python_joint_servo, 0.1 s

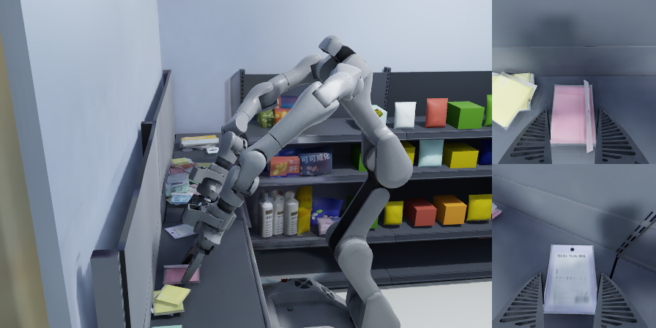R joints 21 16 -98 -45 113 -29 -41, 592 273 23, 50 28 -82, 47 -88 -1, 98. L joints -56 65 151 -65 -108 21 -12, 599 583 21, 51 1 -86, 2 -100 0, 88. Camera 530 1853 827, -9 -94 -34, -100 9 0
right.servo_j([0.369, 0.284, -1.706, -0.786, 1.966, -0.514, -0.715])
right.gripper.move(0.098)
left.servo_j([-0.978, 1.138, 2.638, -1.133, -1.881, 0.360, -0.212])
left.gripper.move(0.088)

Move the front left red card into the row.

right.servo_j([0.366, 0.284, -1.703, -0.790, 1.966, -0.513, -0.718])
right.gripper.move(0.100)
